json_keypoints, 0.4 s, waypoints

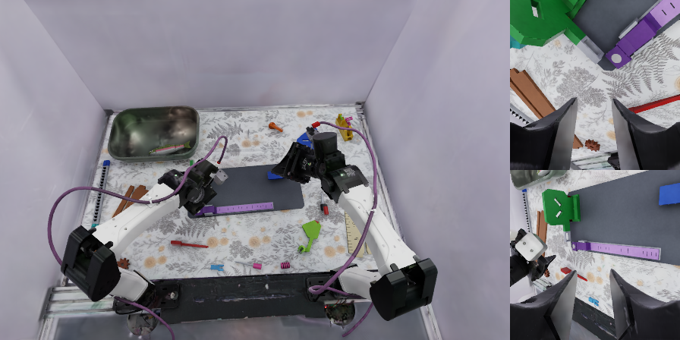R 315 -125 235, 57 55 -61, 0 -74 -67, 38. L 270 164 118, 35 5 -93, -68 -67 -29, 37. Camera -81 -27 966, 48 -3 -88, -4 -100 1
{"right": {"points": [246.1, -191.0, 308.2, 314.4, -103.5, 254.3, 314.6, -146.7, 215.6]}, "left": {"points": [228.2, 157.7, 230.0, 250.7, 144.8, 109.4, 289.9, 183.2, 126.3]}}

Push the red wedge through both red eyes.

{"right": {"points": [245.9, -191.1, 308.1, 314.2, -103.3, 254.3, 314.4, -147.0, 215.2]}, "left": {"points": [192.9, 169.8, 208.1, 188.6, 177.0, 84.9, 242.1, 195.6, 97.9]}}
